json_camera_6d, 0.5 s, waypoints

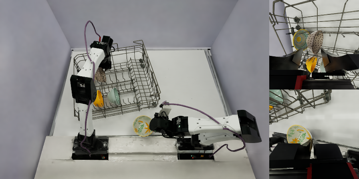R 102 203 890, -34 -12 93, 92 15 35, 5. L -230 -136 1006, -37 15 92, 93 2 37, 72. Camera 966, 0 -50 -87
{"right": {"position": [0.102, 0.203, 0.890], "rotation": [0.186, -0.981, -0.061, 0.922, 0.153, 0.355], "gripper": 0.005}, "left": {"position": [-0.230, -0.136, 1.006], "rotation": [-0.039, -0.989, 0.142, 0.928, 0.016, 0.372], "gripper": 0.072}}

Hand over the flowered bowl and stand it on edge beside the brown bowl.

{"right": {"position": [0.106, 0.126, 0.771], "rotation": [0.209, -0.963, -0.170, 0.823, 0.079, 0.562], "gripper": 0.000}, "left": {"position": [-0.188, -0.143, 0.914], "rotation": [-0.007, -0.996, 0.093, 0.982, 0.010, 0.189], "gripper": 0.082}}
